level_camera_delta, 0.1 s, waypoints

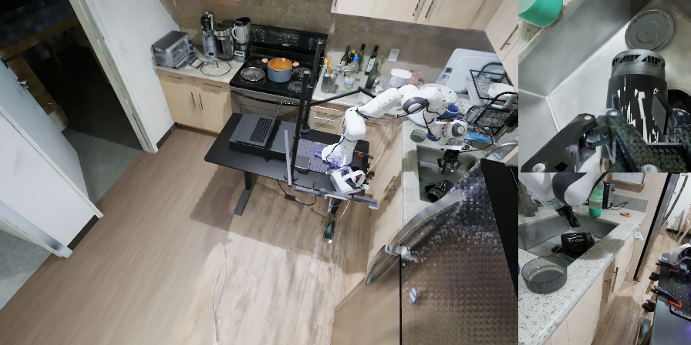R 1228 1290 1059, -20 69 -70, -55 51 66, 36. Camera 1326, 0 77 64, 100 0 0

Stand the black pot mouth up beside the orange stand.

R578554515493501498501
